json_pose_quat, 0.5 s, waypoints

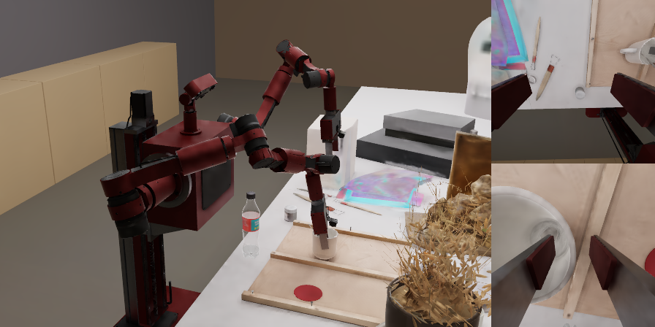R 472 104 79, 21 4 -98, 22 -97 1, 38. L 414 423 295, 9 1 -100, 0 -100 -1, 92. Base. Head 1 47. Camera 813 -1524 962, -34 88 -34, 93 36 0
{"right": {"position": [0.472, 0.104, 0.079], "rotation": [0.009, -0.988, -0.112, -0.106], "gripper": 0.038}, "left": {"position": [0.414, 0.423, 0.295], "rotation": [0.004, -0.999, -0.001, -0.046], "gripper": 0.092}, "base": [0.000, 0.000, 0.000], "head": [0.015, 0.818]}

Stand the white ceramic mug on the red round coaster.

{"right": {"position": [0.473, 0.104, 0.075], "gripper": 0.030}, "left": {"rotation": [0.005, -0.999, -0.001, -0.046]}}
